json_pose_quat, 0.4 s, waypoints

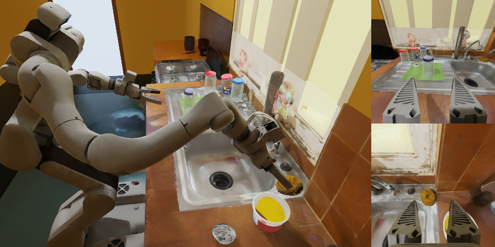R 732 -354 282, 67 -4 -74, -4 -100 2, 110. L 340 261 284, 93 1 -36, 2 -100 2, 119. Camera 335 -846 858, 11 82 -56, 99 -14 0
{"right": {"position": [0.732, -0.354, 0.282], "rotation": [0.018, 0.933, -0.013, 0.359], "gripper": 0.110}, "left": {"position": [0.340, 0.261, 0.284], "rotation": [0.004, 0.823, 0.014, 0.567], "gripper": 0.119}}

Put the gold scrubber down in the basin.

{"right": {"position": [0.751, -0.323, 0.255], "rotation": [0.044, 0.926, -0.123, 0.355], "gripper": 0.111}}
